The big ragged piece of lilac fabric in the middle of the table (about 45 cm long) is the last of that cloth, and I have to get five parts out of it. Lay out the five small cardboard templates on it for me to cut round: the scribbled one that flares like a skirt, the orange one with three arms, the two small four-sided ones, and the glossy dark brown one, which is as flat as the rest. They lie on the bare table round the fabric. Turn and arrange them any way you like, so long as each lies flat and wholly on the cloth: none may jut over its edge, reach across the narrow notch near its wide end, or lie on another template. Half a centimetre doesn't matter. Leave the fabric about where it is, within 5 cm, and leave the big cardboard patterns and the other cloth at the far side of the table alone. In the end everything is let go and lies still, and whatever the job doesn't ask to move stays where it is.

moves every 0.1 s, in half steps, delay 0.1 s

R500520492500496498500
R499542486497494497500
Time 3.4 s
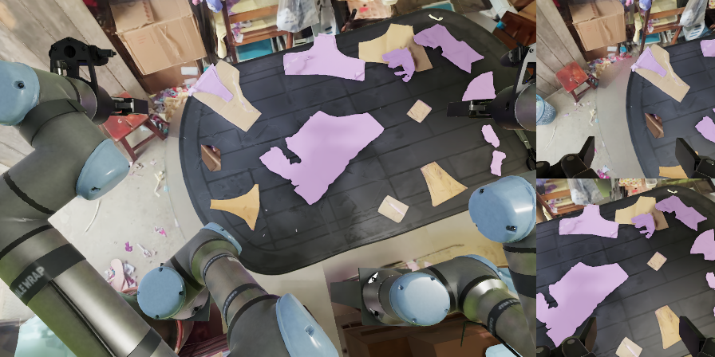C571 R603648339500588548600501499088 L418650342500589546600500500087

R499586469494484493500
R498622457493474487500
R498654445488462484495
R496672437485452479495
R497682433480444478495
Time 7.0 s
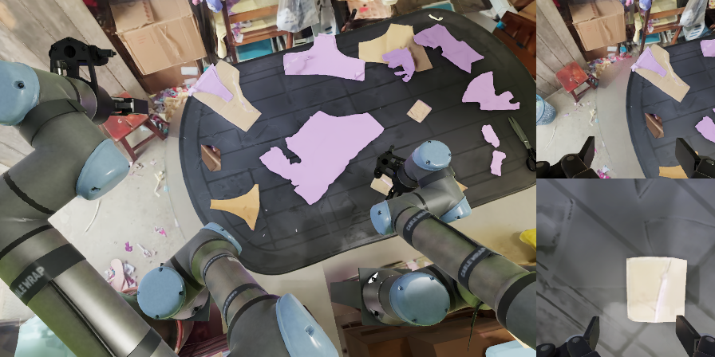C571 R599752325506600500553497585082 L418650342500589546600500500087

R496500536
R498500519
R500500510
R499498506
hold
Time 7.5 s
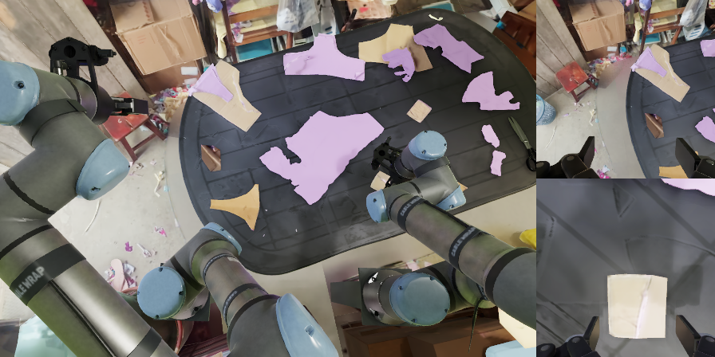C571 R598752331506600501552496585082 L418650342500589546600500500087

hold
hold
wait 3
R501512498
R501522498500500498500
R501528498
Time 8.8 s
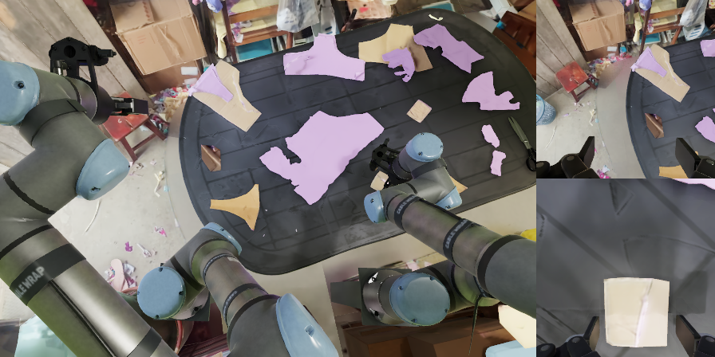C571 R598756331506600501552496585082 L418650342500589546600500500087

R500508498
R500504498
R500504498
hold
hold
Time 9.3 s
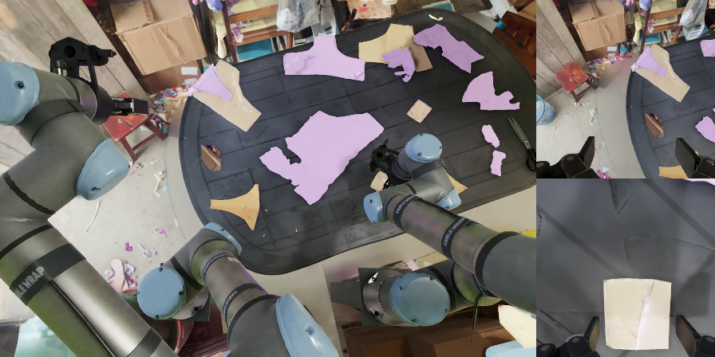C571 R598757331506600501552496585082 L418650342500589546600500500087

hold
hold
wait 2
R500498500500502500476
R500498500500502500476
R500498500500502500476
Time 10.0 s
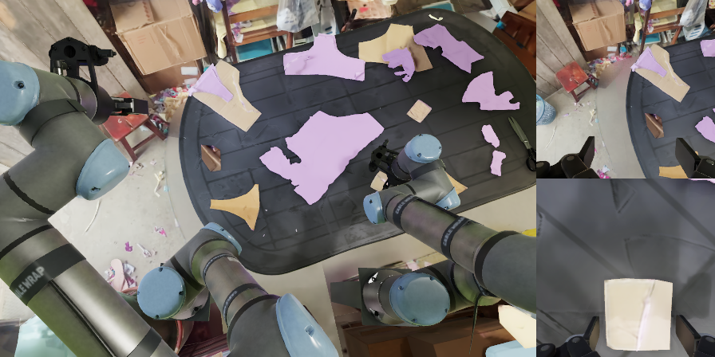C571 R598757331506600501552496585082 L418650342500589546600500500087

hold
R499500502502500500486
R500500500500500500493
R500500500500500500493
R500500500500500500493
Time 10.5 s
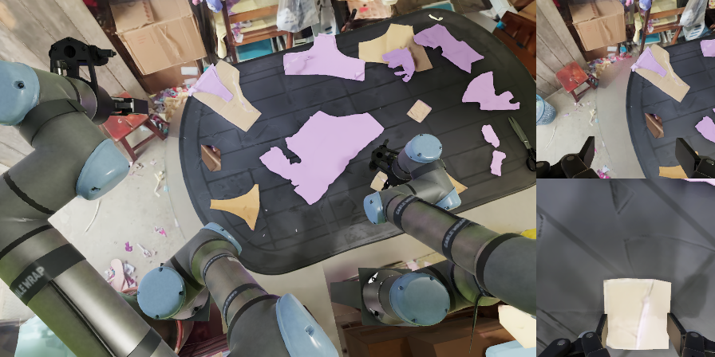C571 R598757331506600501553495585066 L418650342500589546600500500087

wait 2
R500486498
R500472500
R500458500
R500448502
R500458502
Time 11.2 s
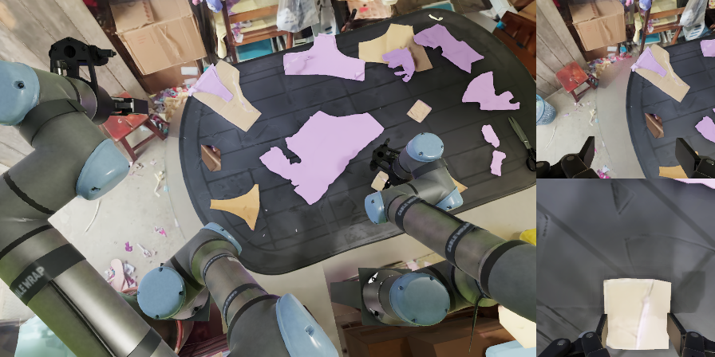C571 R598754331506600501553496585066 L418650342500589546600500500087

R500470502
R500482502
R500490502
R500496502
hold
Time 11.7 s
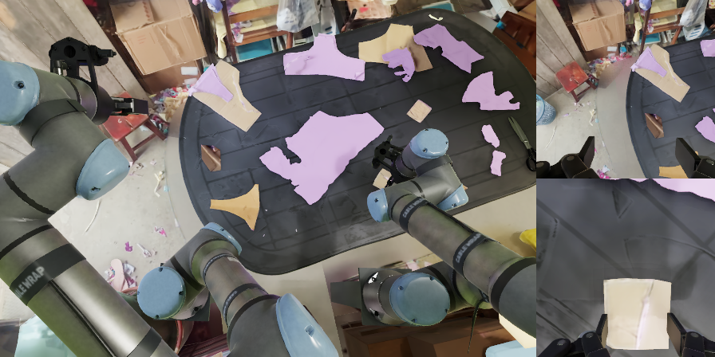C571 R598749331506600501553496585066 L418650342500589546600500500087

hold
hold
hold
hold
hold
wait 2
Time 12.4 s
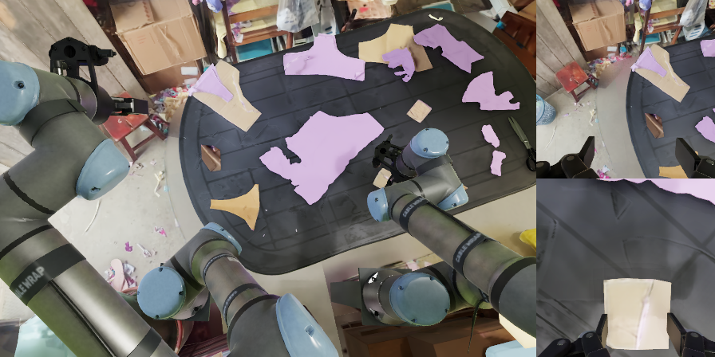C571 R598749331506600501553495585066 L418650342500589546600500500087

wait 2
R491484512500494500490
R482468527498490500490
R456460566498468500490
R433456602498450500490
R417462628496428501490
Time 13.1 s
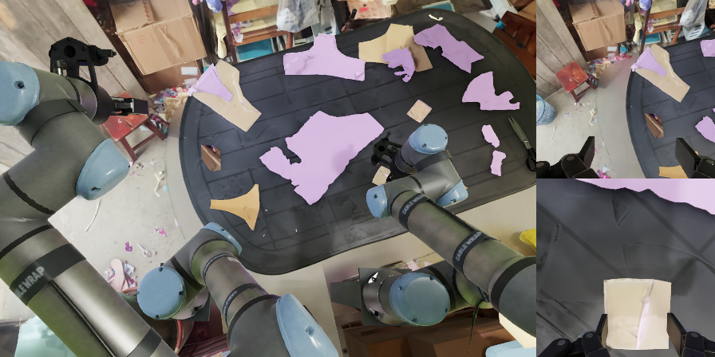C571 R595746336506600501546496589066 L418650342500589546600500500087

R406468643496412501490
R400476653494402501490
R396484655495396503490
R395502658495398503490
R394518660495400503490
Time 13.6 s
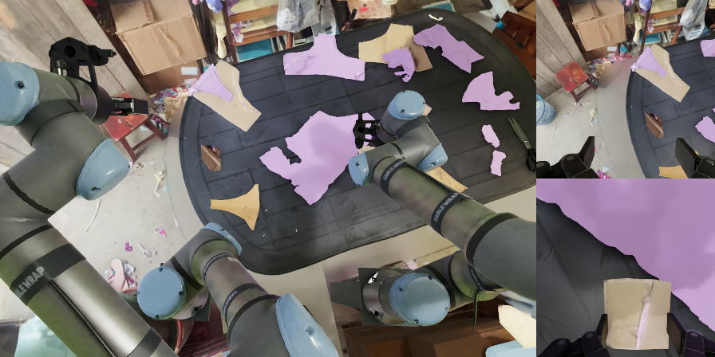C571 R581743357505600501500499600066 L418650342500589546600500500087

R411548631497422503490
R430572605499440502490
R454574568499462502490
R471568542500478502490
R483546523500488500516
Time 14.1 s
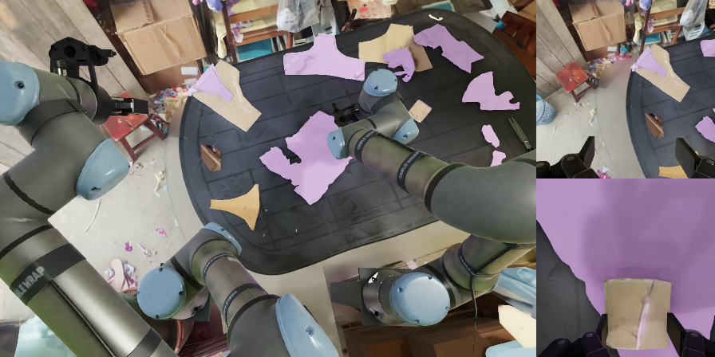C571 R570751374503600501467501594066 L418650342500589546600500500087

R491528512500494500516
R494514508500498500516
R497506505500500500516
R497502505500500500513
R497500505
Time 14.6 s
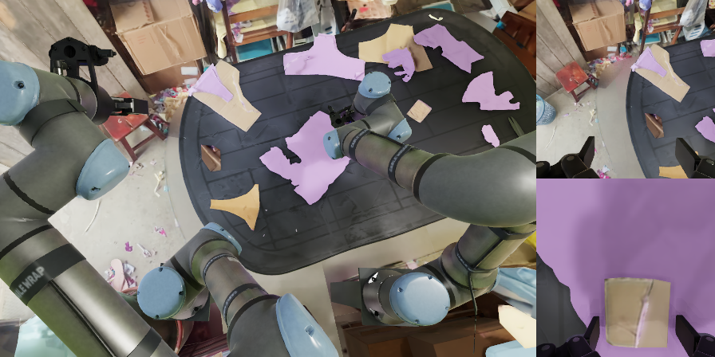C571 R570755375503600500465501593082 L418650342500589546600500500087

R497498505
hold
hold
hold
hold
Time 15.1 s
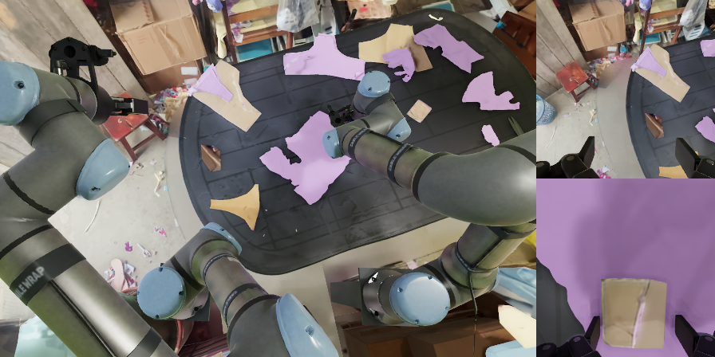C571 R569755375503600500464501593081 L418650342500589546600500500087

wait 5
R502478500
R504456499500498500500
R536426512500492500500
R566402526502486500500
R611408544500478500492
R645422557500472500492
R670444567500466500492
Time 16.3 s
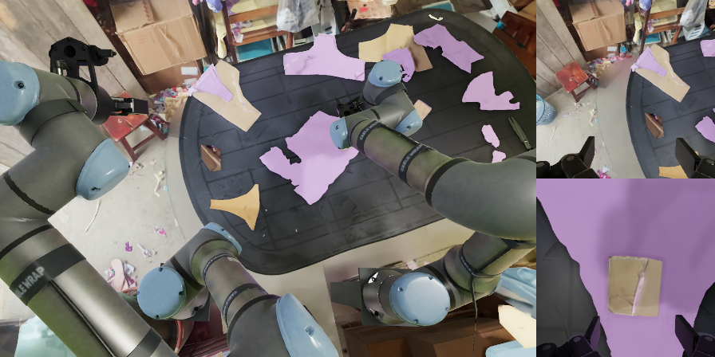C571 R576745378503600500460501591081 L418650342500589546600500500087

R683462572500460500490
R692480575500458500500
R696490576498456500500
R698500575498458499500
R699508577498458499500
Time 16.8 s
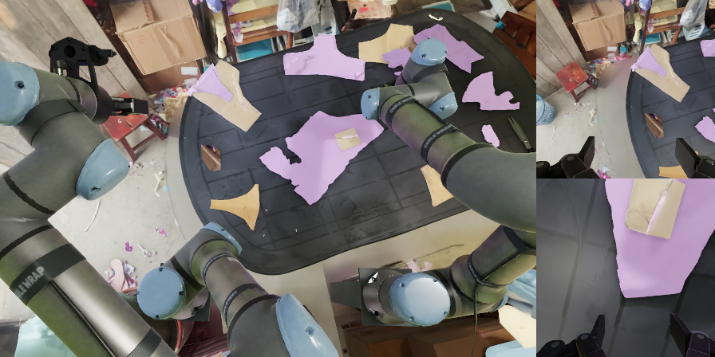C571 R603739389503600501442501581072 L418650342500589546600500500087

R694524574500464498500
R689536571500468500500
R648552556500478500500
R610564540500484500500
R569554525500492500500
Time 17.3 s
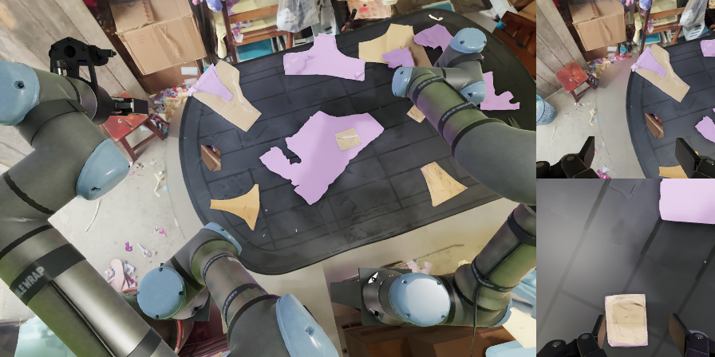C571 R632744400503600501428502569071 L418650342500589546600500500087

R540540513
R520524508
R511512504
R507506503
R505504503
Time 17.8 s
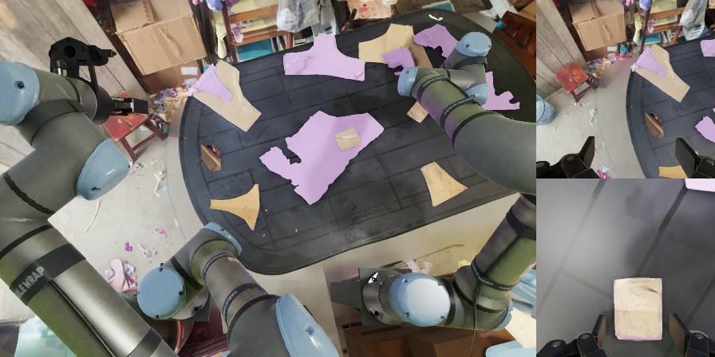C571 R636748402503600501426502568071 L418650342500589546600500500087

hold
hold
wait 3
R499508502
R497520505500498500500
R497526505
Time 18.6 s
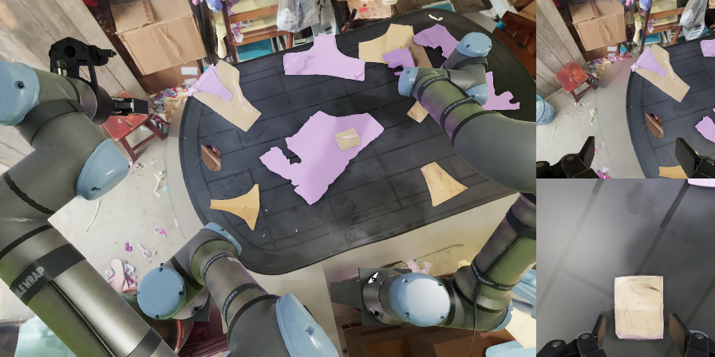C571 R637749402504600501426502568071 L418650342500589546600500500087

R495528505502496500500
R497526503
R496522501
R496516499
R498510499
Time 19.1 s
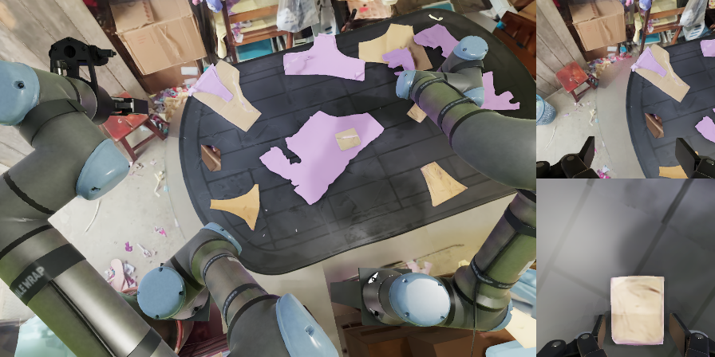C571 R637752403504600502426501567071 L418650342500589546600500500087

R498506499
R497504497
R497504497
hold
hold
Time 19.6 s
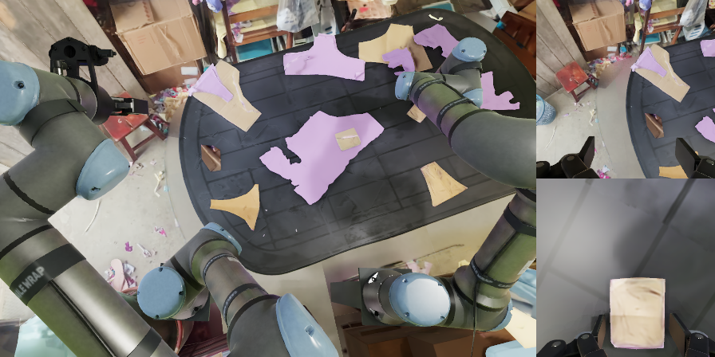C571 R637753403504600502425501566071 L418650342500589546600500500087

hold
hold
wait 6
R500498502500500500478
R500498502500500500478
R500498502500500500478
